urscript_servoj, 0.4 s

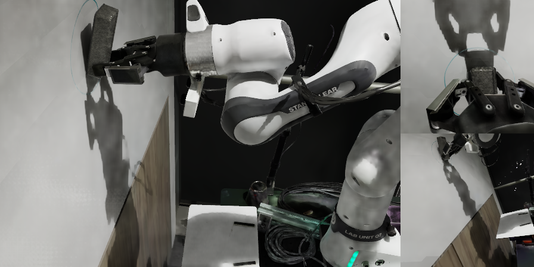R joints -25 -32 31 -150 5 200 11, 569 68 611, 98 -4 -19, 4 100 -1, 50. Camera 311 770 976, 9 -80 -59, -99 -11 0
servoj([-0.4340, -0.5591, 0.5487, -2.6218, 0.0827, 3.4843, 0.1924])
rq_move(109)

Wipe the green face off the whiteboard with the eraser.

servoj([-0.4005, -0.5470, 0.5011, -2.6476, 0.0602, 3.4979, 0.1893])
rq_move(226)
